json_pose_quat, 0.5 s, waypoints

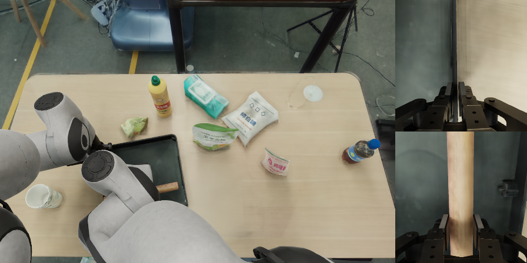R 349 199 69, -3 3 -100, -96 -28 2, 24. L 462 340 43, -16 -5 -99, -27 96 -1, 6. Camera 246 -32 893, 38 5 -93, 8 -100 -2
{"right": {"position": [0.349, 0.199, 0.069], "rotation": [0.005, -0.801, 0.599, 0.021], "gripper": 0.024}, "left": {"position": [0.462, 0.340, 0.043], "rotation": [0.082, 0.135, -0.987, 0.015], "gripper": 0.006}}

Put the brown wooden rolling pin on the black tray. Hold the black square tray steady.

{"right": {"position": [0.357, 0.199, 0.073], "rotation": [-0.004, -0.799, 0.601, 0.000], "gripper": 0.000}, "left": {"position": [0.461, 0.340, 0.034], "rotation": [0.087, 0.136, -0.987, 0.011], "gripper": 0.000}}
